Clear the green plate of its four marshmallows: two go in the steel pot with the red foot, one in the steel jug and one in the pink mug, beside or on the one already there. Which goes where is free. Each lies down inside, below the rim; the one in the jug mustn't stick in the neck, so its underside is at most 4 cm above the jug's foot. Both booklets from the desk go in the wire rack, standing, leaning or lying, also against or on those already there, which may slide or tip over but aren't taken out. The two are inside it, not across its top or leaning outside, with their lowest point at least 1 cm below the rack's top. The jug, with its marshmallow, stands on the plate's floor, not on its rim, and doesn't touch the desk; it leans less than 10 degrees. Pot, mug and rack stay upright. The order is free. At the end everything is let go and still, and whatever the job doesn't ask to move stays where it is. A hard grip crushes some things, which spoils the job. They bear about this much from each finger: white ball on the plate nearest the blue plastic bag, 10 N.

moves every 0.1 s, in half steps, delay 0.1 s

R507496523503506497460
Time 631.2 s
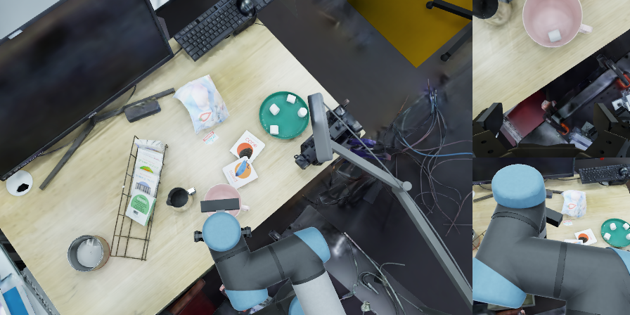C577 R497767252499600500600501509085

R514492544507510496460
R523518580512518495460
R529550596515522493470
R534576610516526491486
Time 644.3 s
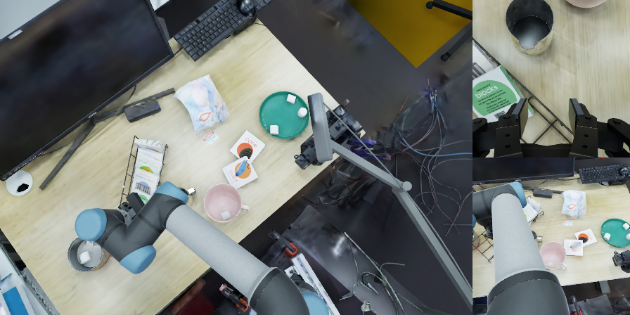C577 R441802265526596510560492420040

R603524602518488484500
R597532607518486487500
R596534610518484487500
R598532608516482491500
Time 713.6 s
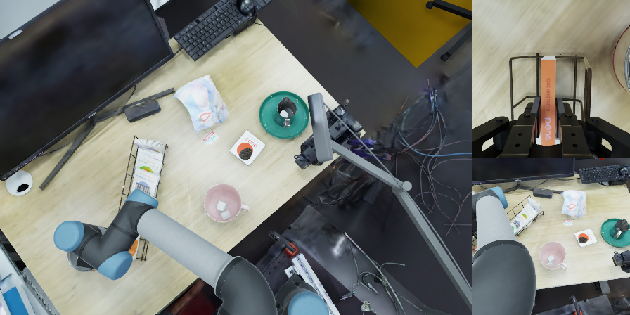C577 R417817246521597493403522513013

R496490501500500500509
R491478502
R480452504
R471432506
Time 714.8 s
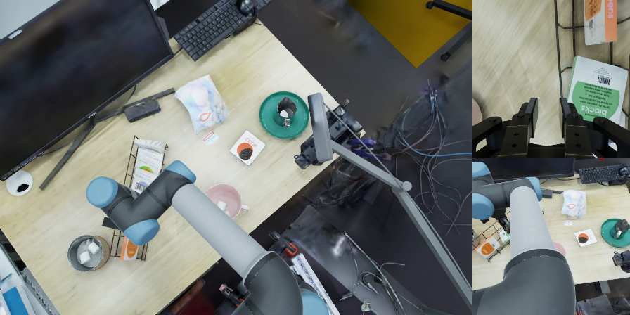C577 R439808274518598492404519522022

R600510604508518503500
R600510604508520503500
R600512604510522502500
R598512603510524502500
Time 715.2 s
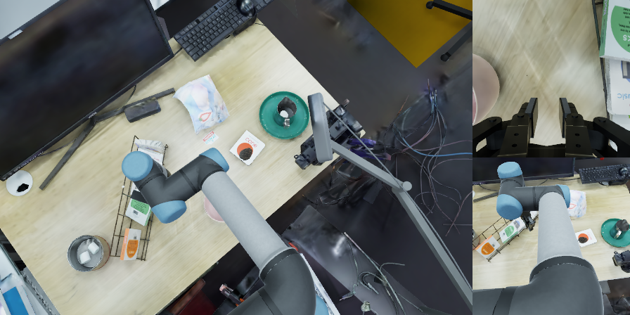C577 R457811292515599494407516534022

R598514603511522501500
R598512603508522501500
R600516604508520501500
R601518603507520502500
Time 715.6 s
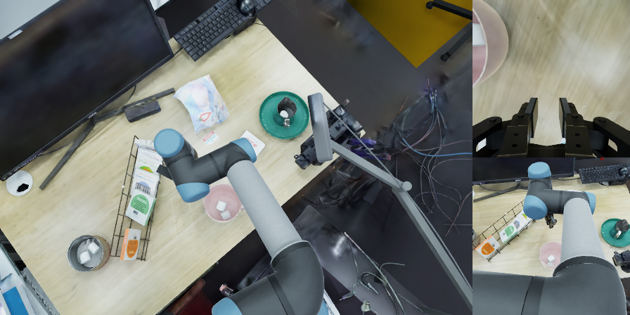C577 R474814311514599498413513547022

R600520604507518502500
R600522604505516503500
R592524598505514503500
R585526590504512502500
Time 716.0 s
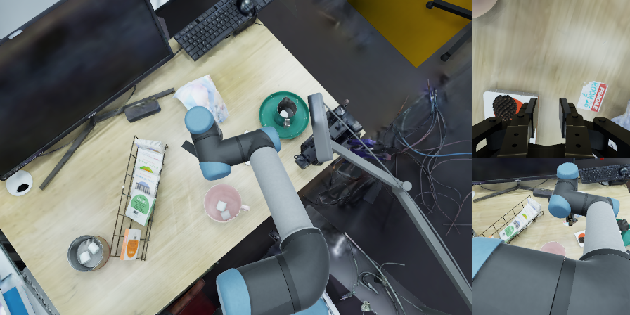C577 R492817329513599500419510557022

R563532567504508502500
R546538550503506500500
R522526526
R509510513
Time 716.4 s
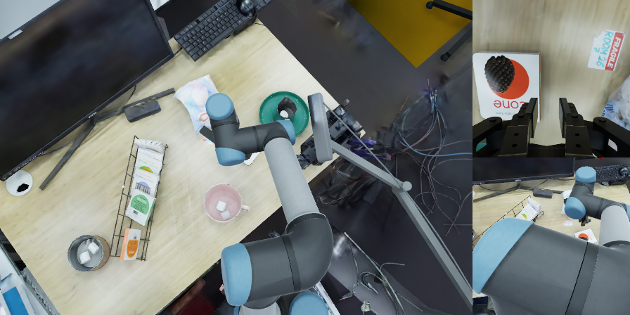C577 R503824340512599502422509561022

R501496504
R501496504
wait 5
R500500500500500500481
R500500500500500500481
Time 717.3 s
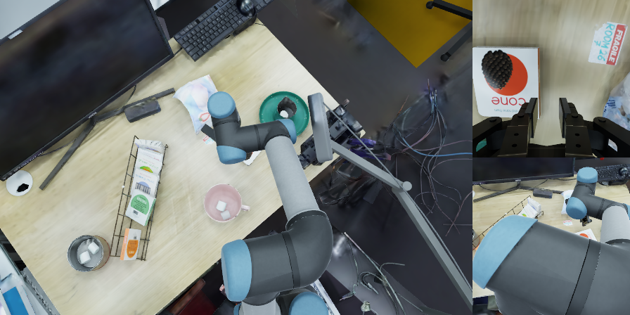C577 R503824341512599502422508562022

R502528499501500502481
R503554500501500504495
R503568500
R501560502
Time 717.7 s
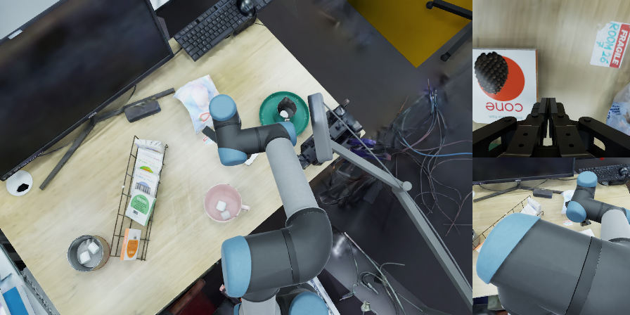C577 R504830342511599502422507562003

R500546497
R500536497
R506518492
R514510488
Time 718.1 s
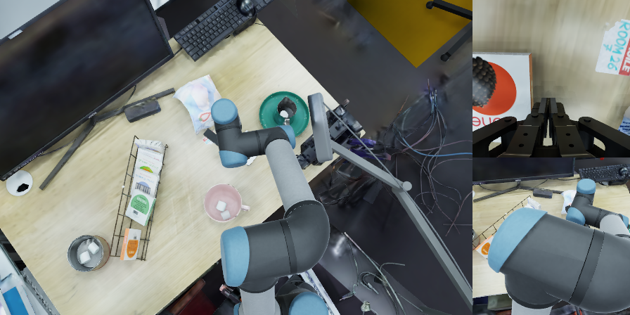C577 R504837342510599502422507562003

R526504478500502500497
R535500473
R547498463500506500497
R555496456
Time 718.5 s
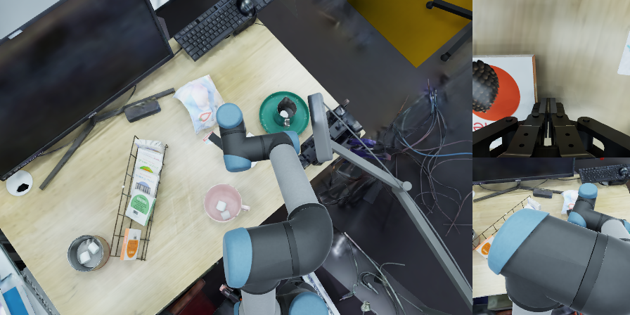C577 R508838338510599502422507563001

R561496451500506500500
R561496451501506502500
R559496452501506502499
R558496451503506500499
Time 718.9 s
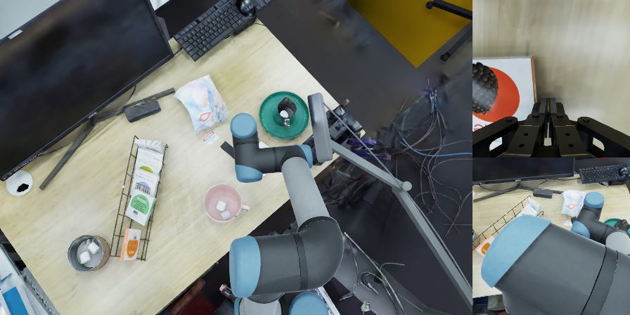C577 R520838328510600501425507566001

R558496451502506499499
R558496451502506499499
R556496452
R555496453500504500499
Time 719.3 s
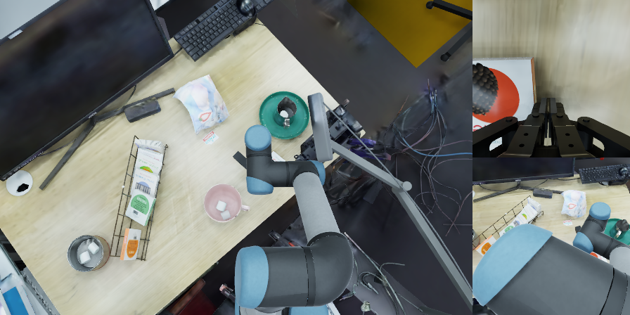C577 R529838321510599501427507568001

R544496460
R535496467500504500499
R518496482
R509498492
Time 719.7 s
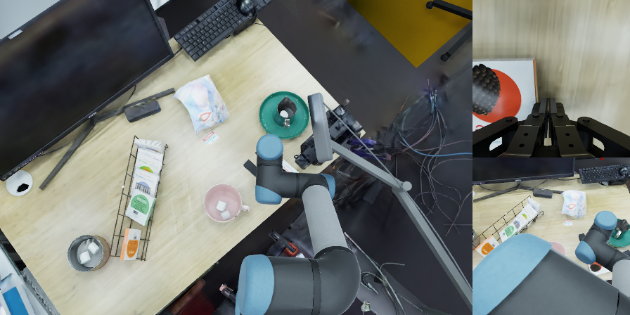C577 R537838314510599500429507570001

hold
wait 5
R512498487502502499499
R525498476
R538500462500504500499
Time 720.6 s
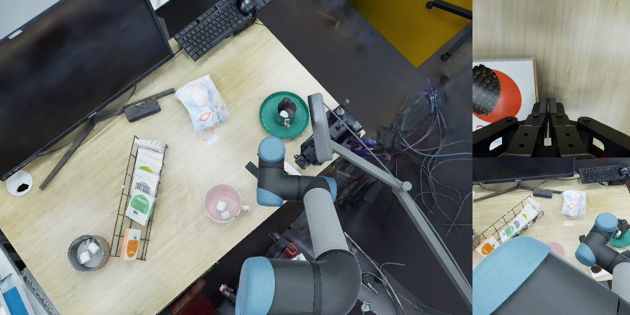C577 R539838312511599501429507570001

R543500458500504500499
R540500461
R532500467500504500499
R517500483
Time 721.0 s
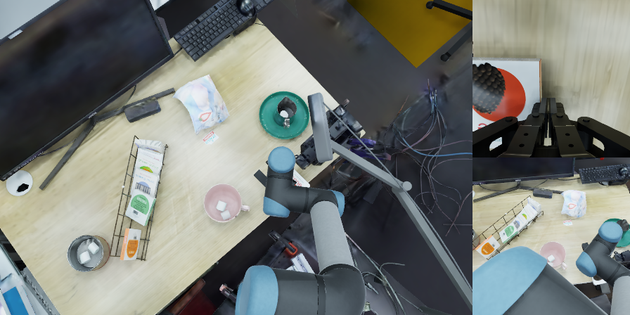C577 R546838305511599501431507572001

R506500492
hold
hold
R492472506501500502540
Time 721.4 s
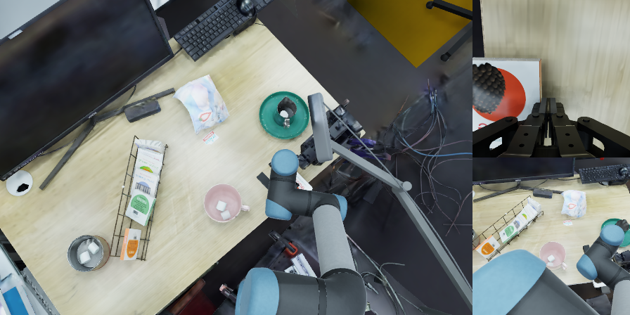C577 R547837304510599501431507573001

R486444515501500502540
R512442490514496517540
R543460461527494529531
R562484440536490543518
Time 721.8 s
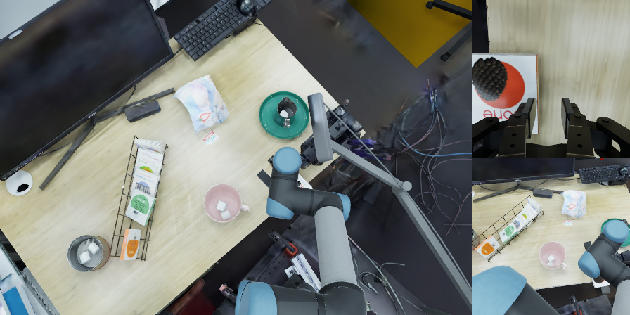C577 R548830303505600505430500572033

R554490449536490545505
R545496457533486551500
R538492462531484552500
R532490467533484554500
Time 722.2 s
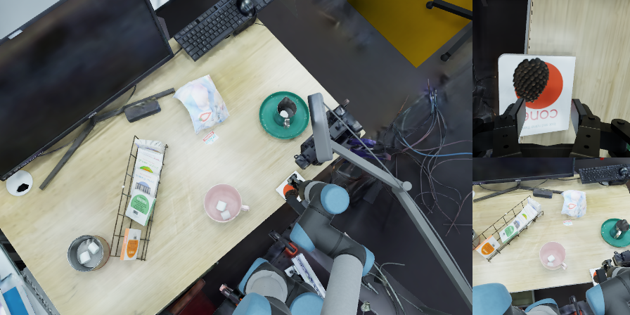C577 R557828294474593526431464563044

R529490470533484554500
R529496470536490551500
R531500468536492548500
R535510467538504544500
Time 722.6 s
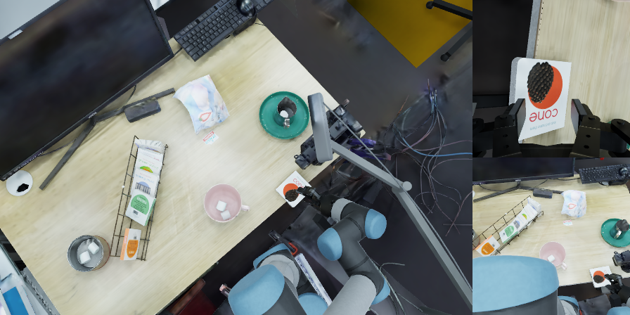C577 R563827287441569542446428544044

R538516465538510544500
R537524469538518538500
R533528471537520537500
R513530491529518528500
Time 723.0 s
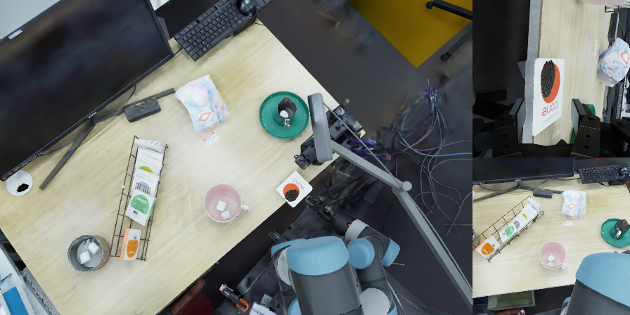C577 R569830282431544558467410530044

R498528504522514523500
R488516510512508511500
R495508504505504506500
hold
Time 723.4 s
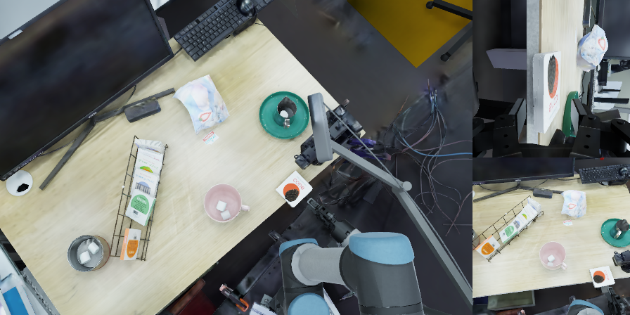C577 R570834282432528568481404520044

hold
hold
hold
R482512518501502502500
R465522535504502505500
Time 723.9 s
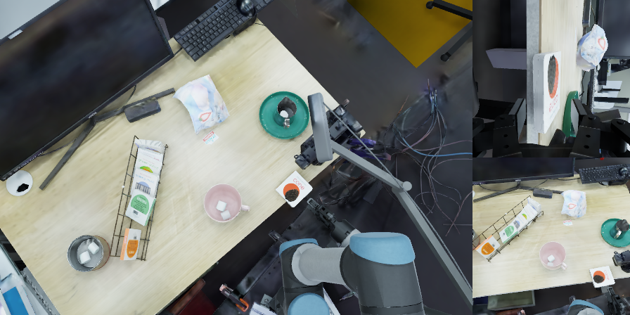C577 R569835282432528568481404520044

R454526545505502506500
R460522539
R475514524
R488506510
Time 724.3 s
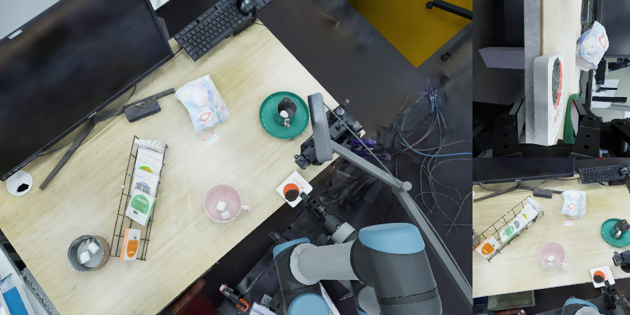C577 R563839289432524569483403518044

hold
hold
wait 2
R500500500500500500460
R500500500500500500460
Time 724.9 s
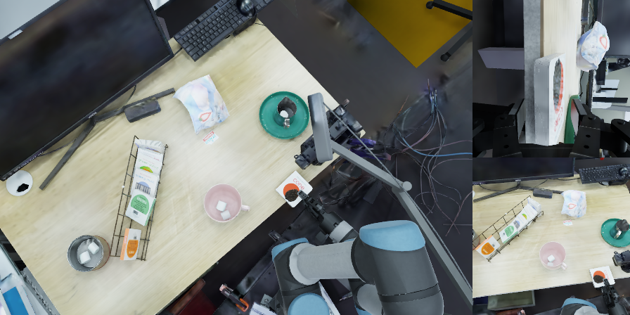C577 R562839289432524569484403518044

R500498500500500500460
R500498500500500500471
R500498500500500500484
R500500500500500500484
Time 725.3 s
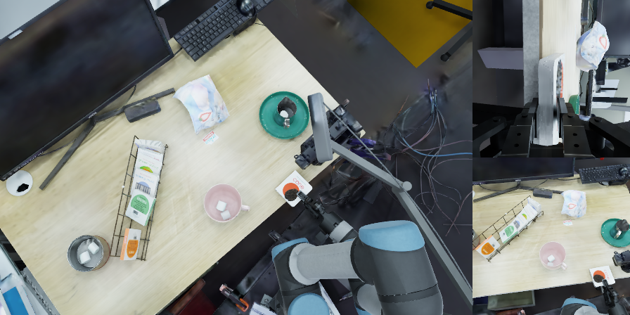C577 R562839289432524569484403518017

R500472500500500500484
R500444500
R476408494492494497490
R453392491484486493487
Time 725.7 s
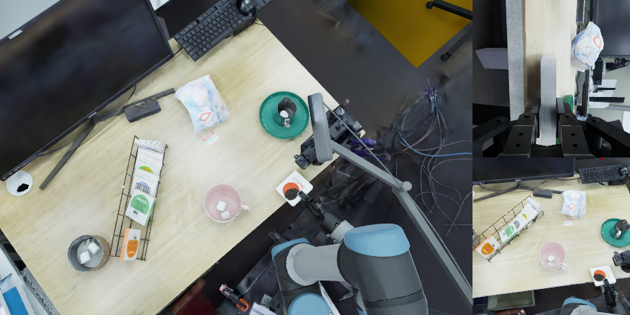C577 R561833289432524569484403518013

R427384486475478490487
R420388484472476489487
R415394480470476489490
R415396480468476488490
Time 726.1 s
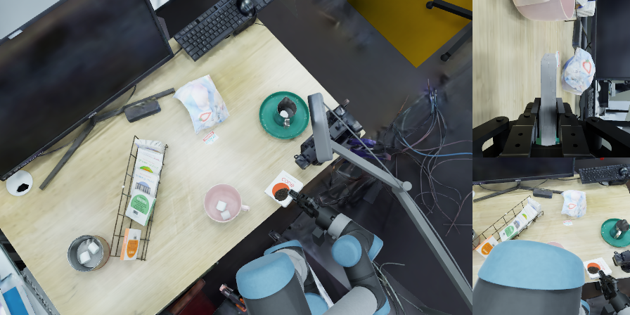C577 R549813287426537556476408530013

R411400476470476486490
R407404474471476485490
R399416465473478481490
R394424459475480477490
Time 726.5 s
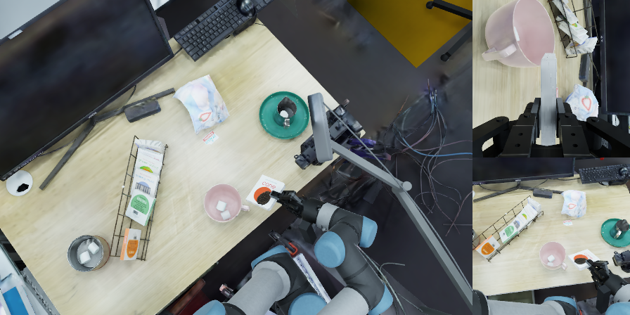C577 R532795282423553535463417542013

R389442447478484471490
R385452443483486467490
R390472439489490465490
R394482438493494464490
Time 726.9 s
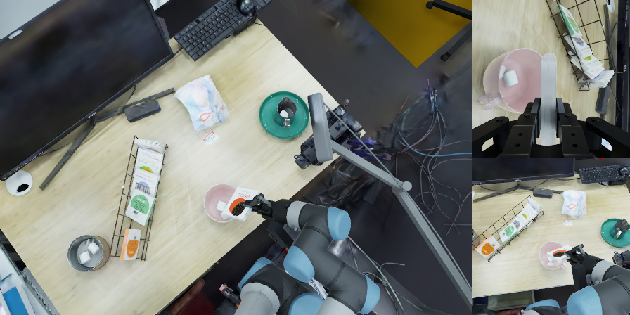C577 R512785273431570520445432548013

R406498439497496466490
R410504440498498467490
R418510444501498470490
R421512447499498472490
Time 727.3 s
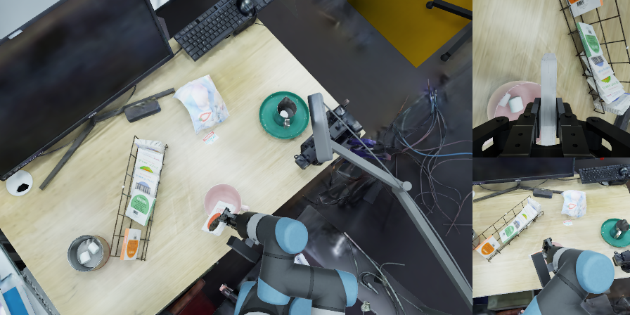C577 R495785262447583516430446548013

R419514451499496472490
R414514452498494470490
R400514454500490469490
R392516453498486467490
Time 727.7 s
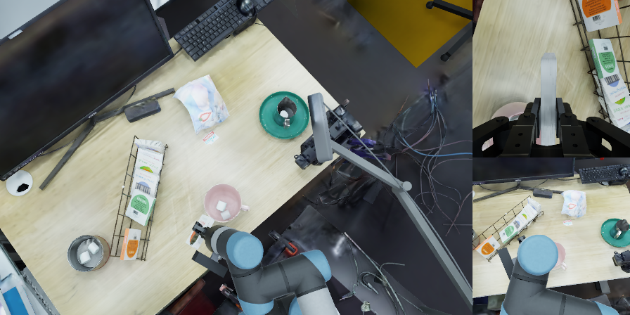C577 R480787253463592515420460546013

R377516460497480469490
R371514466495478470490
R367514480495472475490
R368516487493468477490
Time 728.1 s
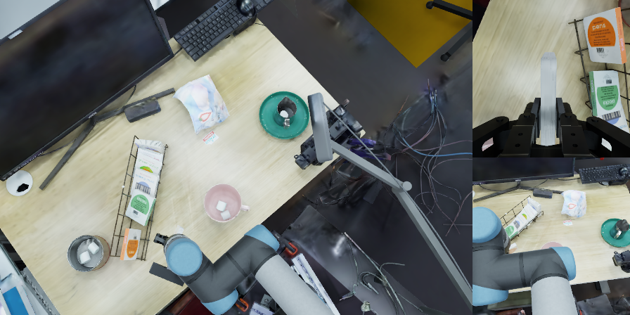C577 R458790246480597509409478536013

R378522496492466481490
R387528497492470481490
R419540498495478488490
R443548498496484493490
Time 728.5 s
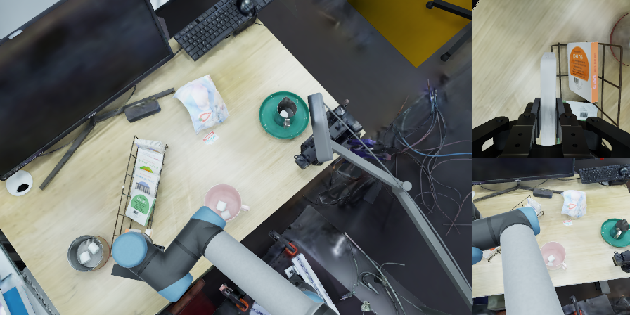C577 R436794245491600501402490518013

R477534498497492497490
R490514501
hold
hold
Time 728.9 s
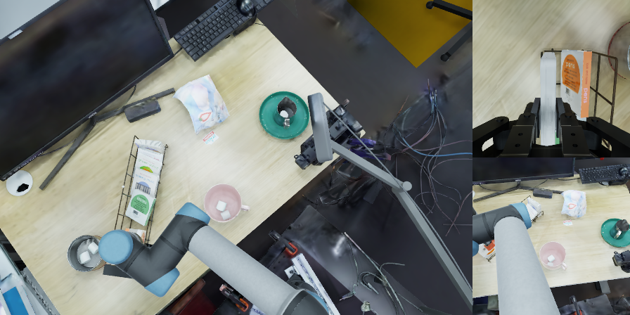C577 R431800244493600499401493513013

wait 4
R498526501
R496552501
R493576501
R490578501
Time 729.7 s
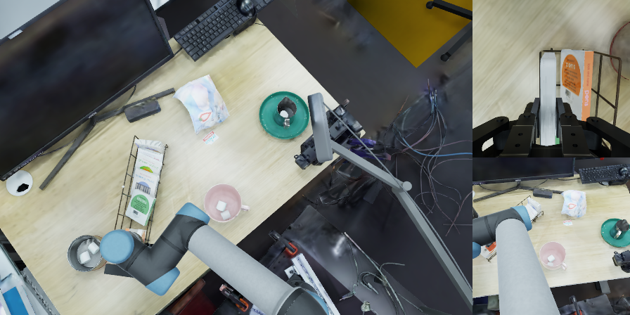C577 R431805245493600500401493513013

R487572500499500493490
R484564500498500486490
R480544501497500471490
R477528501496500464490
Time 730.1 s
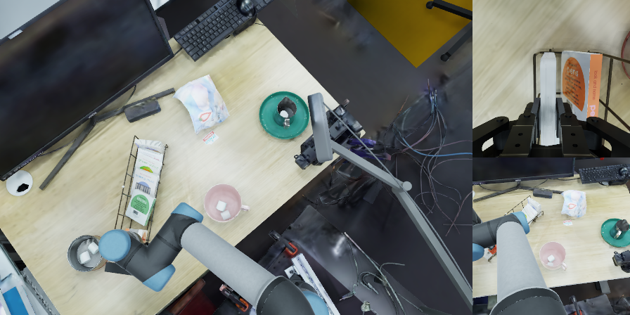C577 R428817245498600499401499513013

R476512502496500464490
R480510501497500469490
R486508502497500479490
R490506501498500486490
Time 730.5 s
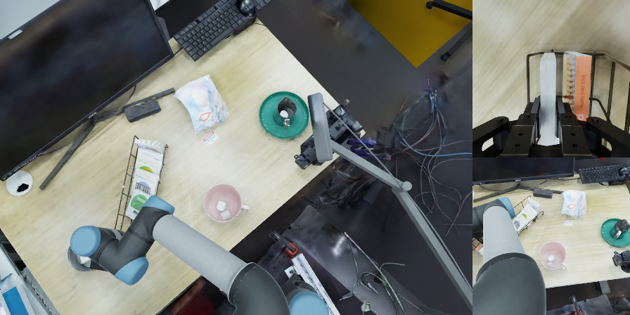C577 R424819246519598497403519513013

R496504498
hold
hold
hold
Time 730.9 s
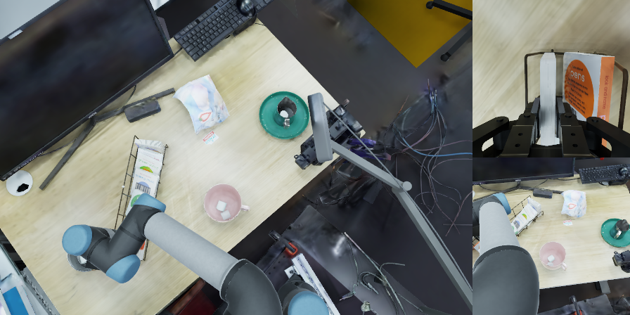C577 R423820246523597496404523513013

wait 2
R502502499500500500514
R500500500500500500509
R498492501500500500509
R494480502
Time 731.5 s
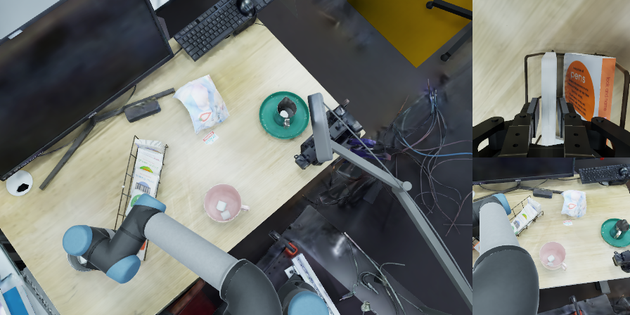C577 R423820246523597496404524513021

R490462501
R487448500
R486424502
R487410503
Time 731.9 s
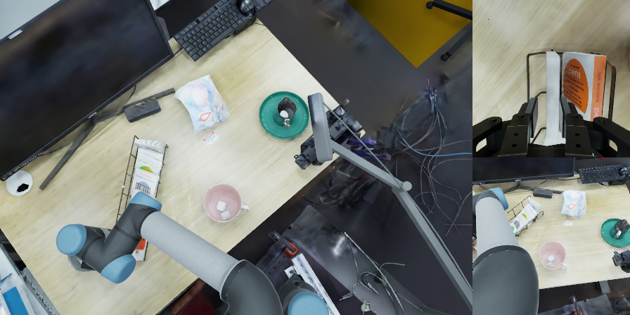C577 R422814246524597496404524513022

R490408501
R494420500
R497452500
R498476501
